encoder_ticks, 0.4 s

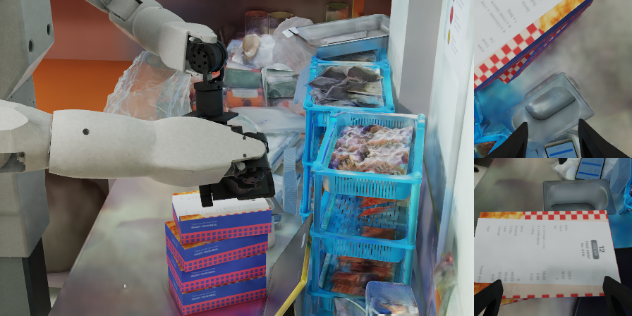R joints -31 -44 41 74 -7 9 84, 562 -229 257, -22 68 -70, 95 32 1, 90. L joints 38 22 -63 -93 -38 39 81, 504 -62 252, 4 -19 -98, -95 30 -10, 43. Camera 685 -1462 938, -8 89 -44, 100 9 0
1700,1550,2510,2889,1964,2154,3009,90,2481,2300,1326,988,1619,2493,2966,43

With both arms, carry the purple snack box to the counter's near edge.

1674,1530,2549,2857,1926,2193,3011,90,2492,2255,1309,1030,1605,2498,2959,45
